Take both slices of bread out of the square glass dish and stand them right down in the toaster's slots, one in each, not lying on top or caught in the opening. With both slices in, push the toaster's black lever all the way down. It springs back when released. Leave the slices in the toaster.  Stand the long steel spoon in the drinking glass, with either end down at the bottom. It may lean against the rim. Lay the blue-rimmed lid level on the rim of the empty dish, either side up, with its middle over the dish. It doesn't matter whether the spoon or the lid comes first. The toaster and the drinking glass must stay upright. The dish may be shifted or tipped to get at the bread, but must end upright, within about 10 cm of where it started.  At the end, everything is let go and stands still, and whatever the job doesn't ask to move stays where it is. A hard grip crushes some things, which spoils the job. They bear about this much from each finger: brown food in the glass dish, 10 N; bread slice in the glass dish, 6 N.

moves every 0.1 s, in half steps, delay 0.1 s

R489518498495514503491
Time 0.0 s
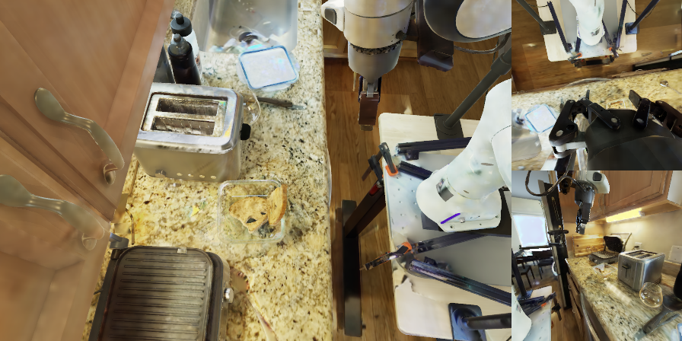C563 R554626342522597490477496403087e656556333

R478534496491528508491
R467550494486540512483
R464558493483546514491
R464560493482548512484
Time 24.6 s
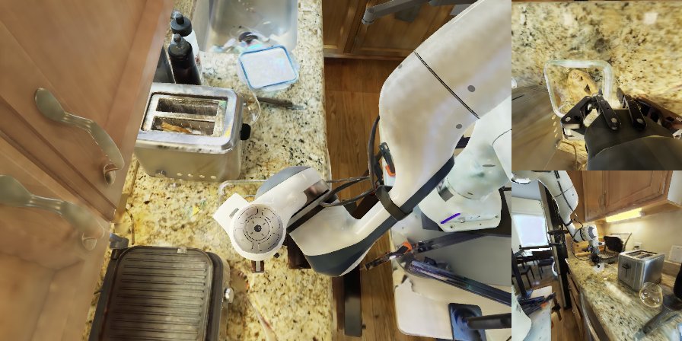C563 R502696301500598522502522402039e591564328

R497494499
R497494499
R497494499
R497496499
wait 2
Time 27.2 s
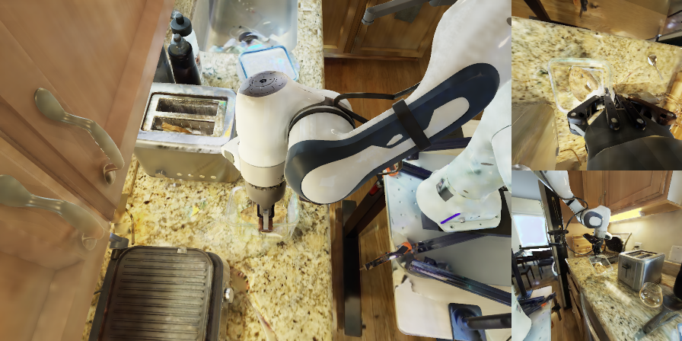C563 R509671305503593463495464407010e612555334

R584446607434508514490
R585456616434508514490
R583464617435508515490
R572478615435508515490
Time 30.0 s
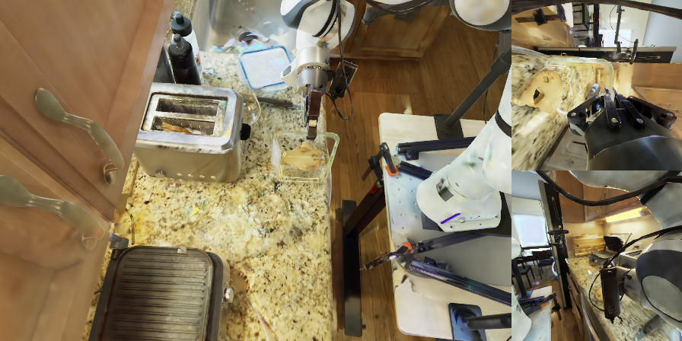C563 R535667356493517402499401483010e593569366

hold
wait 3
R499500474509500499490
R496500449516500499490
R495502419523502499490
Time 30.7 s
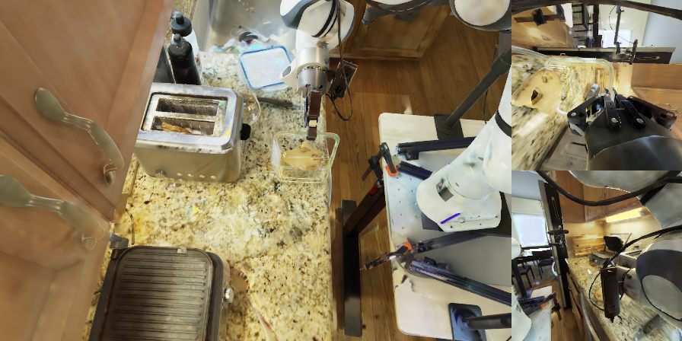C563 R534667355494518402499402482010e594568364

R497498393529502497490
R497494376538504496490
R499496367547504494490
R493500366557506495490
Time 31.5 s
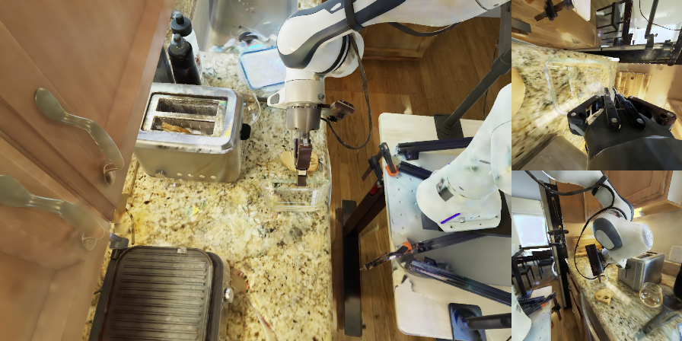C563 R525671321498558418496418442010e611556343

R476508412572506499490
R479516427573504501490
R478522440574502502490
R477528453573502503490
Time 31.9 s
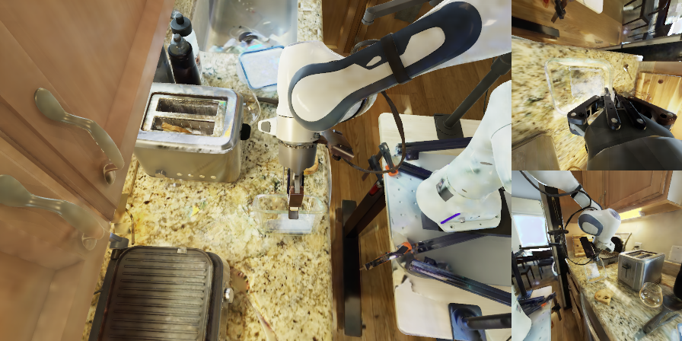C563 R521674305500582443493443418010e619554334

R474532459573502503490
R474538469571502504490
R469544473569500506490
R466552475568500507490
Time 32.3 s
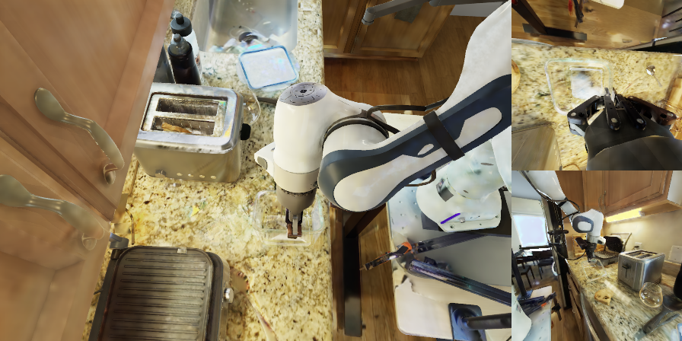C563 R521681299503597477492477403010e617554330

R461556476565498506490
R461560478561498507490
R461562478555496506490
R466552482539496504490
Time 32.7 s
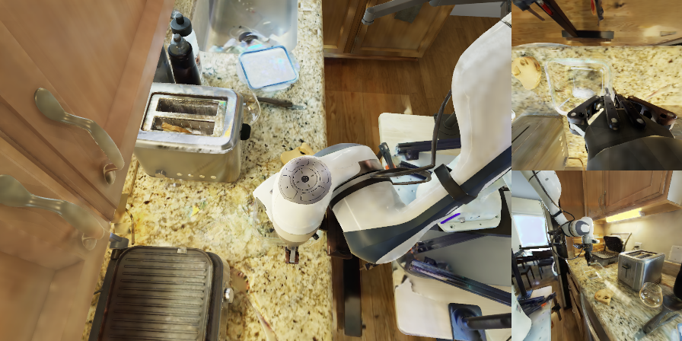C563 R521690298505599511491512401010e609557329

R467540484526496506490
R471522486513494505490
R476512490506494505490
R480508489502492506490
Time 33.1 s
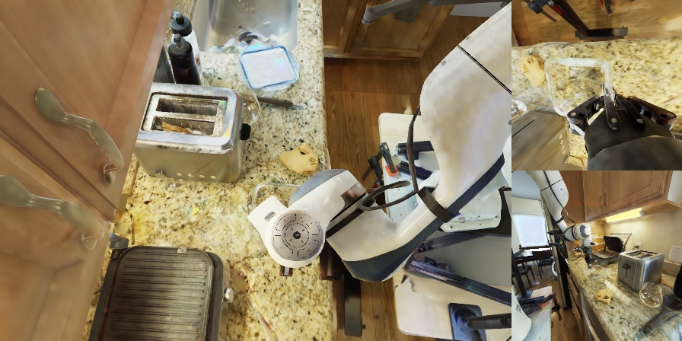C563 R519695297506597522491522403010e600559328

R483506490502492506490
R483506490500492507490
R483506490500492507490
R485506489500494507490
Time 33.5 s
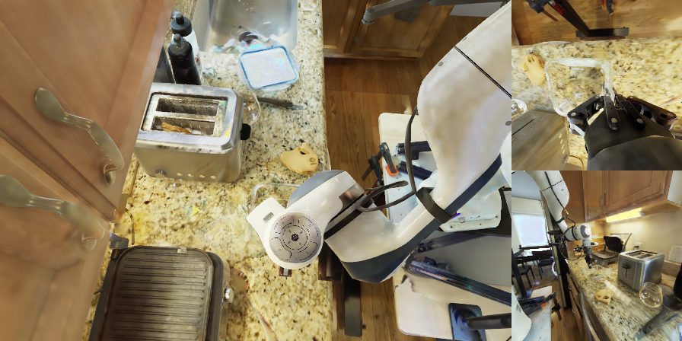C563 R518695297505597522492523403010e600560328

R488504489499496506490
R493504490
R495502493
R497502495
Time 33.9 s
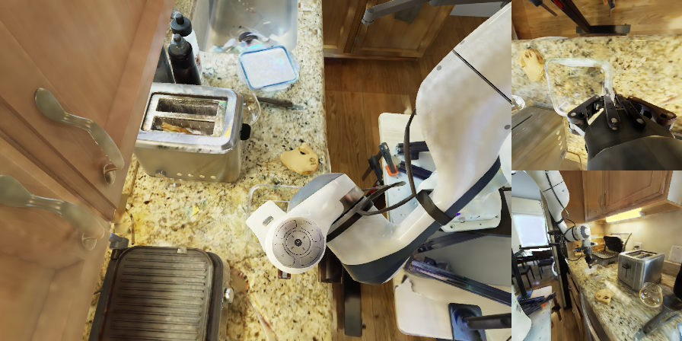C563 R517695296502597523494523403010e599560328

hold
hold
R502502499500502500524
R502502499500502500524
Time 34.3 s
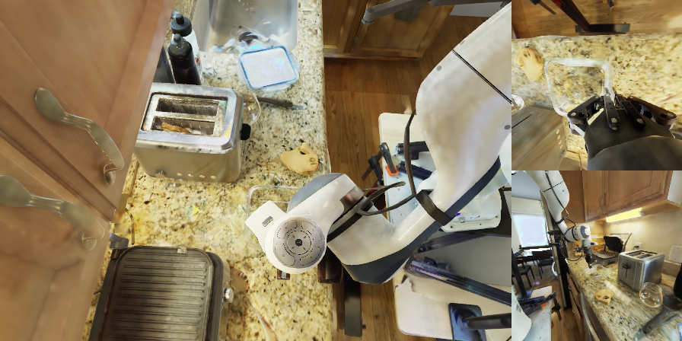C563 R516695296502597522493522403010e599560328

R503502501500502500524
R505502504502500499515
R505498507
R503496505
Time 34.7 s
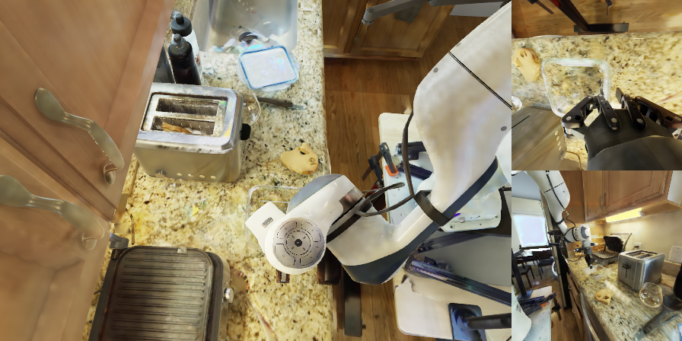C563 R516696295502598521493522403034e598560328

R503494505
R503494505
R503494505
R503494505
R502494503
R502494503
R501494502
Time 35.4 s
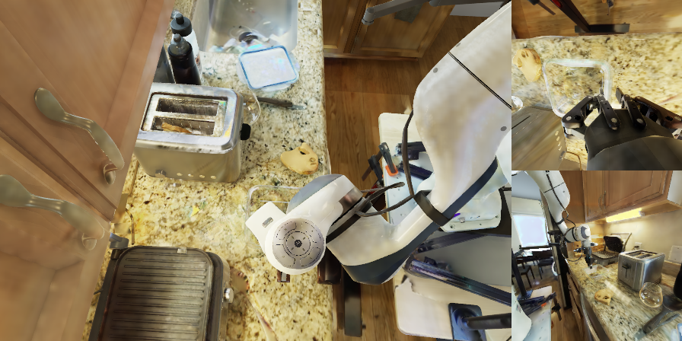C563 R517696296502597522493522403034e599560328

R501496502
R501496502
R501496502
R501496502
R501496502
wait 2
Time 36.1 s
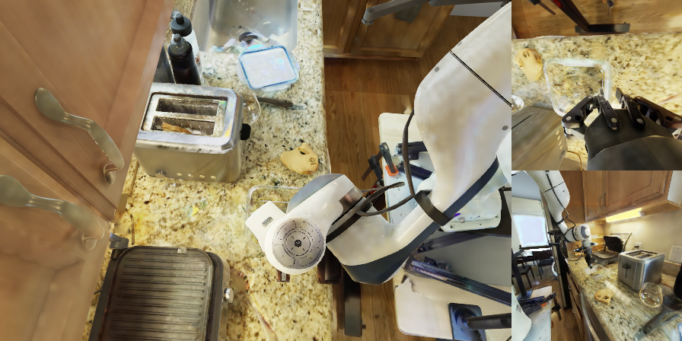C563 R516696296502597523493523403034e599560328

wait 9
R502472492
R500442486
R505424504495508496508
R512416521489516491508
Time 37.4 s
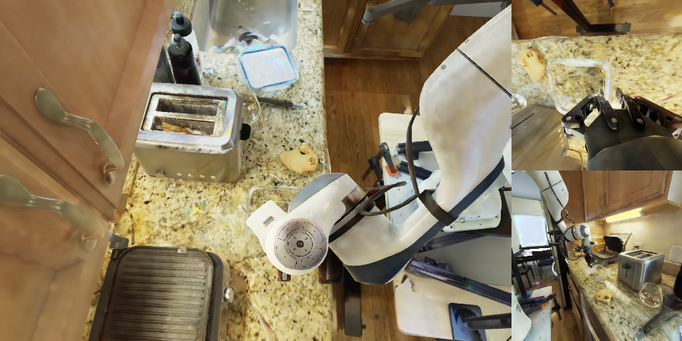C563 R517691296502597523492524403034e602559328

R521430563480528485525
R526446601474538479517
R529464630470544477532
R534476642469548476520
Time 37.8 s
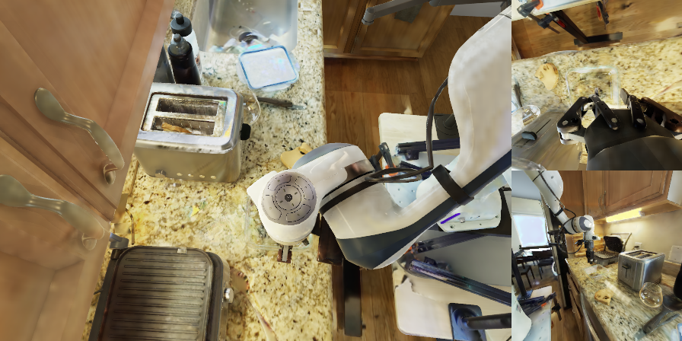C563 R521681308514598513477516404059e610556330

R538488636468548478525
R540494628468546478514
R539506624469544480513
R538514622469544480500
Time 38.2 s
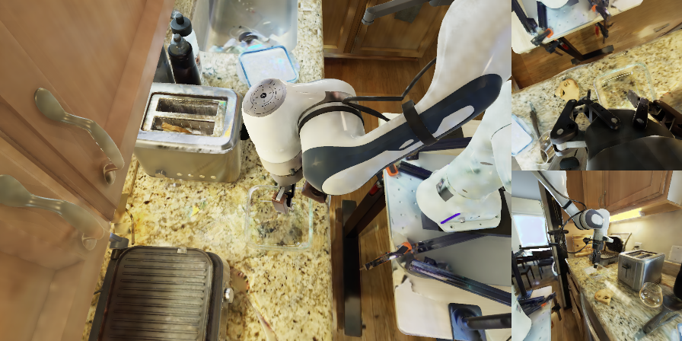C563 R527680330527596495455508411084e613555335

R534524620470542482500
R530536620470542482500
R525546621469542480500
R521552622469542480500
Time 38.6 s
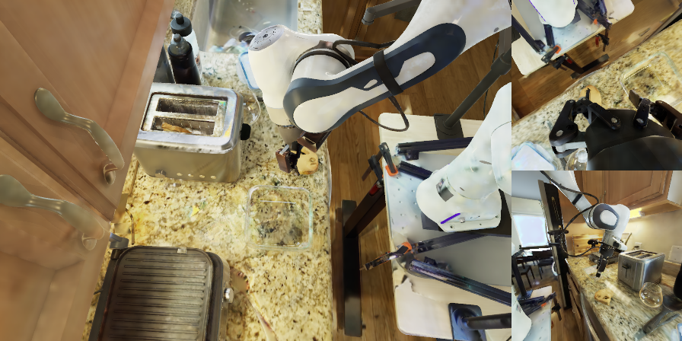C563 R535682351533592478437504423087e611556341

R502542584474528487500
R483530546481516494500
R471518510488506496500
R468508493492502498500
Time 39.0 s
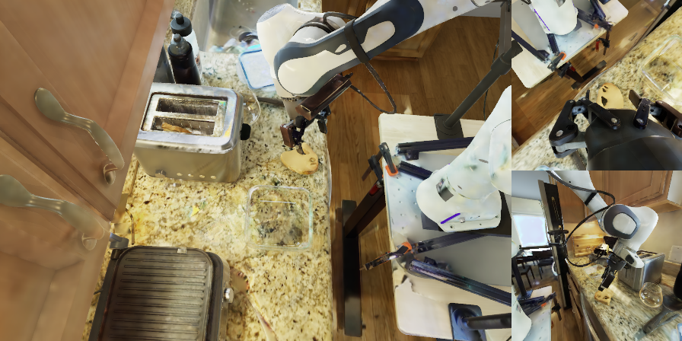C563 R539687362535587467428503431087e606558346

R472504490493502500500
R473504492494502502500
R478506496494502502500
R486508500
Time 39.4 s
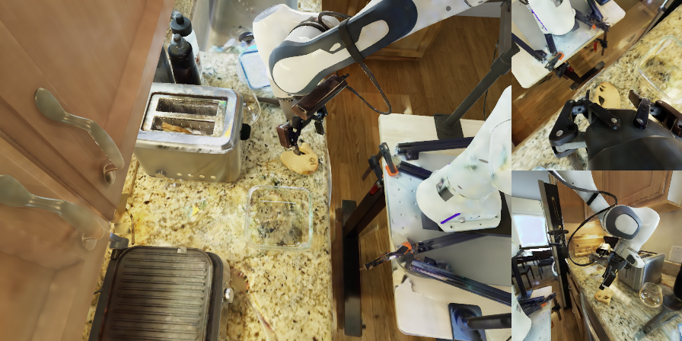C563 R536686361534587465428501431087e604558347

R494508502
R499506503
hold
R502498503
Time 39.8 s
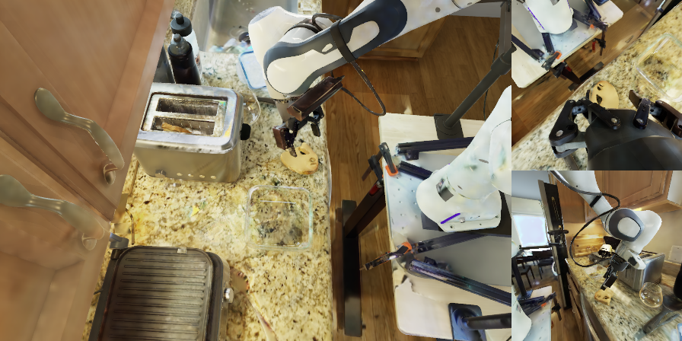C563 R535688361535586464428500431087e602559348

R502494503
R504494502
R503496501
R503496498
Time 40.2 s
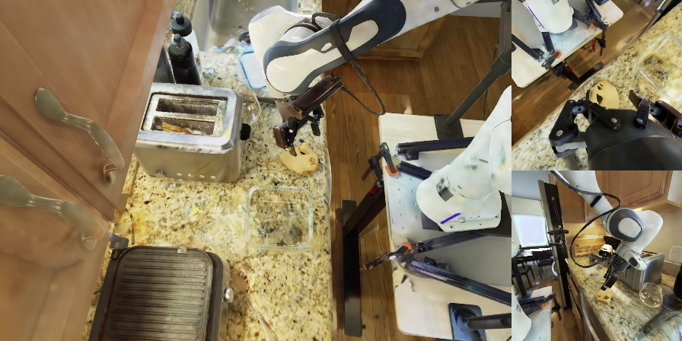C563 R535688361535586463428500431087e602559348

R503496498
R503496498
R503496498
R503496498
R503496498
R503496498
R503498498
R503500498
R504502499
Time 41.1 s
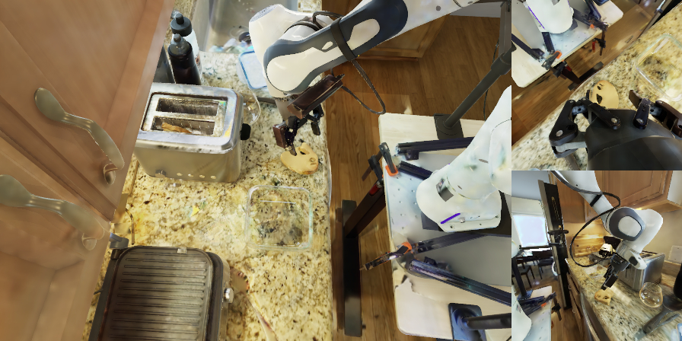C563 R535687361534587463428500431087e602559348

R504502499
R504502499
hold
hold
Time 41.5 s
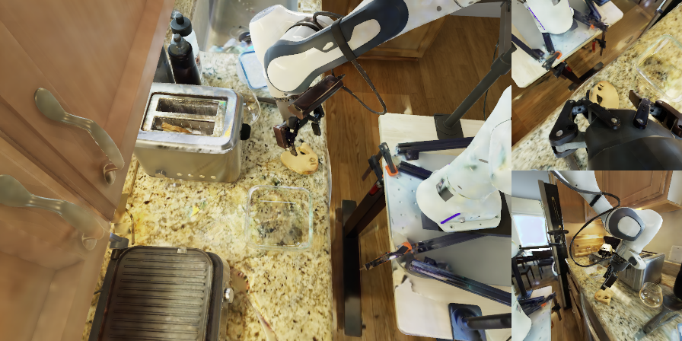C563 R536687361535586463428500431087e602559348

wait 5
R510520490502498499500
R523540477
R532556466502494499500
R539564458500494500500
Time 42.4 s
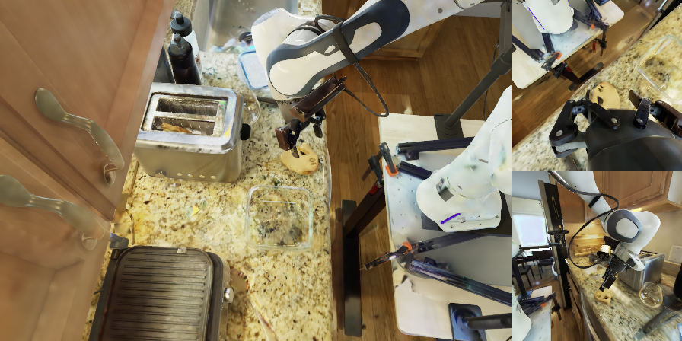C563 R538691359535586464428500431087e603559347

R534564462500494500500
R528562466498494501500
R514556478
R504554488
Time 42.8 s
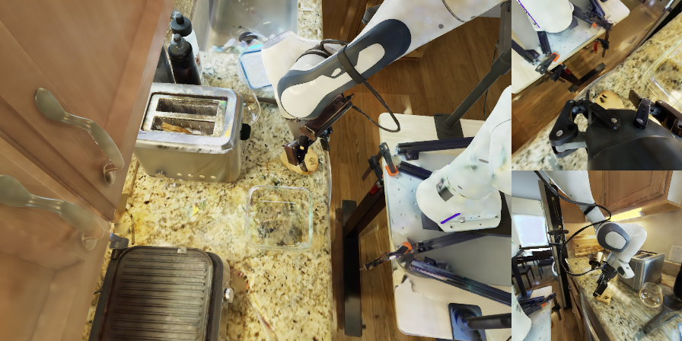C563 R544699354536587465429500429087e602559347

R494554495
R489554498
R482546502
R479536505
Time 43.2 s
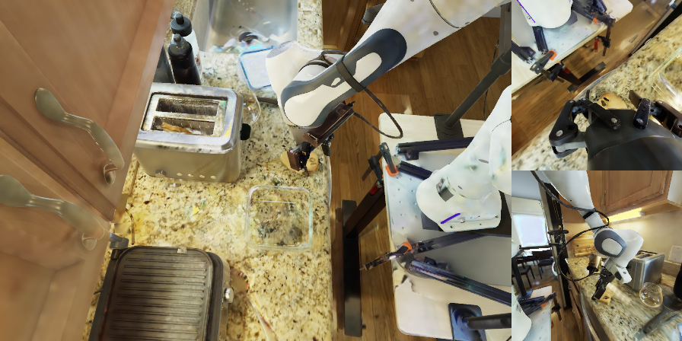C563 R545704354535587465429500429087e600560348

R472526509
R467518513
R465514517
R465516519
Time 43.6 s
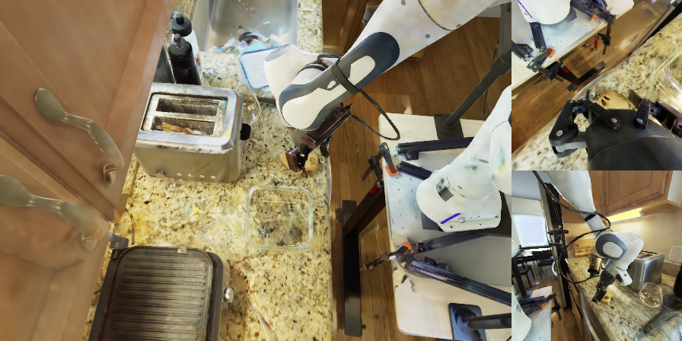C563 R543705355535587465429500429087e598561349

R467516523
R470518523
R476516519497496495500
R481516515497496495500
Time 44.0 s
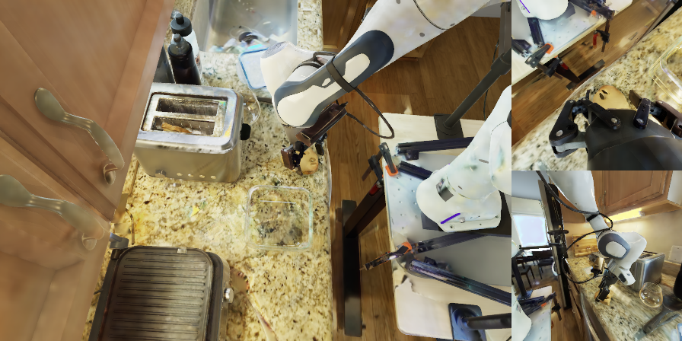C563 R540705357534588465429499429087e597562349

R486514512497496495500
R490514510498496494500
R491512508498496494500
R491512508498496494500
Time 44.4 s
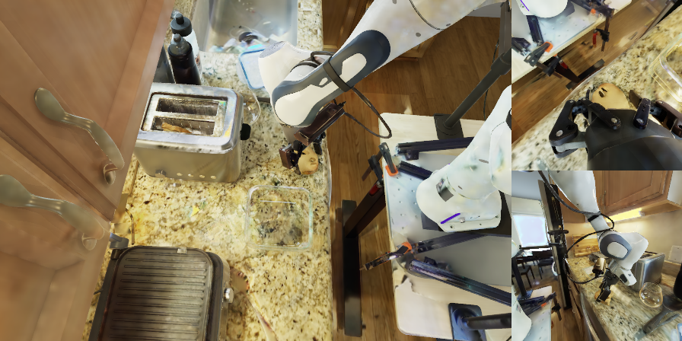C563 R539706357534588465429499429087e596563350

R492512510499496496500
R494512509
R497508507
hold
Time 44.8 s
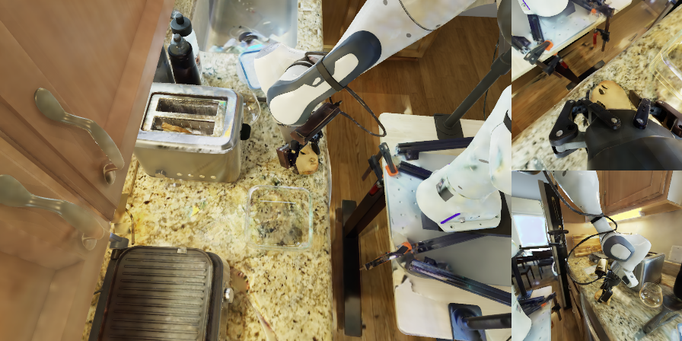C563 R538708358536586465430500429087e593564351

hold
R502494499
R503494498
R504494499
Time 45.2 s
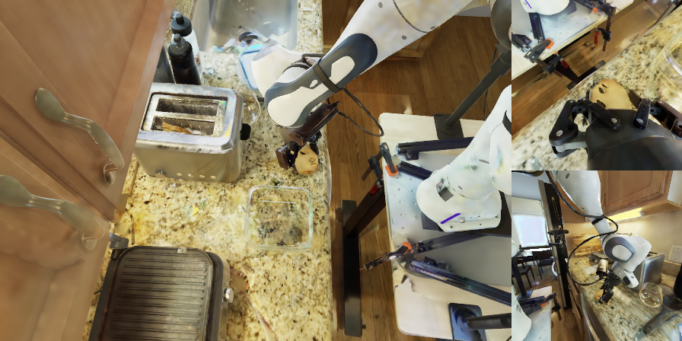C563 R538708358537586465431500428087e592565351

R503494501
R503494501
R503494498
R503494498
R503494498
R503494498
R505496497
R506498498
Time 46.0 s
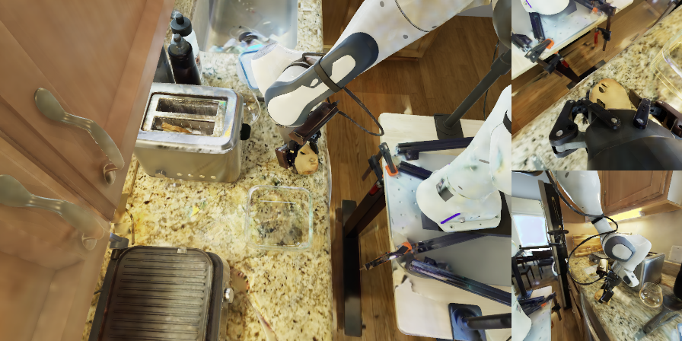C563 R538707358536587465431500428087e593564351

R506502498
R503502498
hold
hold
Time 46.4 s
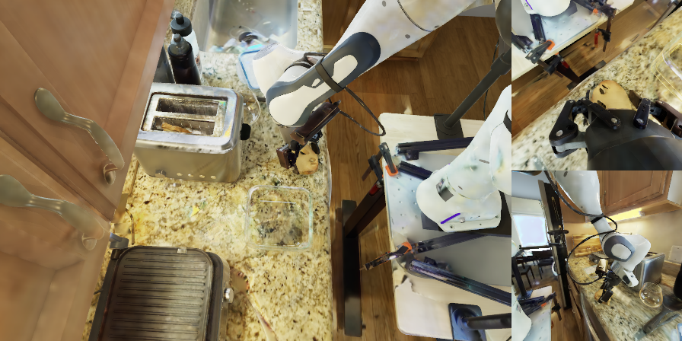C563 R539707358536586465431500428087e593564351

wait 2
R498502501500502500494
R498502501500502500494
R498502501500500500494
hold
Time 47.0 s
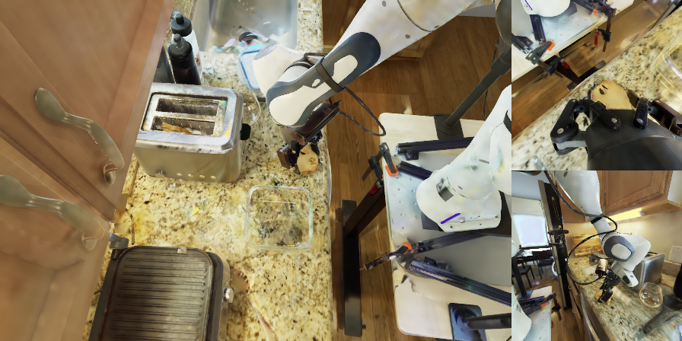C563 R539707358536586465430501428081e593564351

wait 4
R498502501500500500506
R498502501500500500506
hold
R498502501498500501493
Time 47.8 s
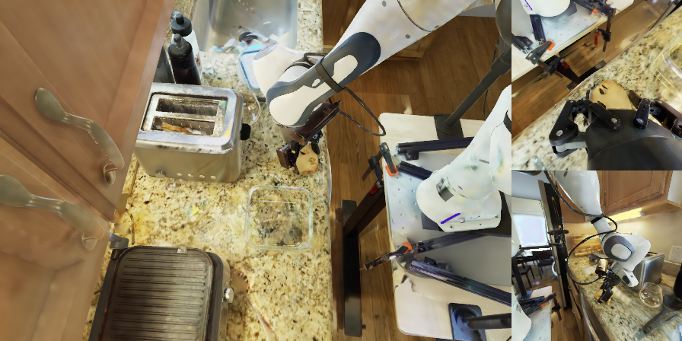C563 R539707358536586465430501428087e593564351

R498502501498500501493
R498502501498500501493
R500502500
hold
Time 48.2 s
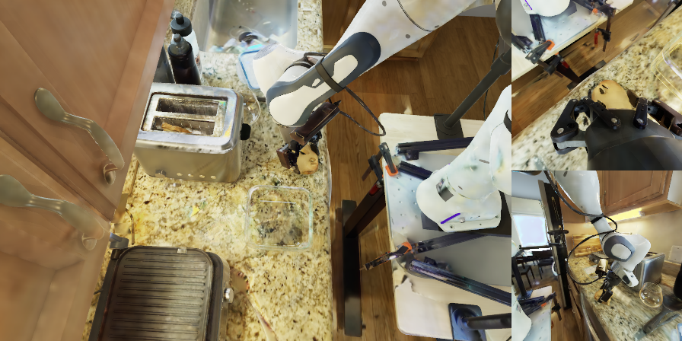C563 R538707358536587466430501428080e594564350

R500478500
R500456500
R499436498501502502500
R499418496504504502500
R496412491513512505500
R495414486520518508500
